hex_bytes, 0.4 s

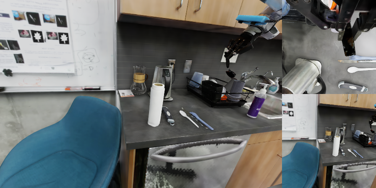R 488 25 706, -56 82 4, 22 19 -96, 20. Camera 370, 3 38 93, 100 -7 0

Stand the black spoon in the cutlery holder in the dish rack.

7716F07F993D590A29FED
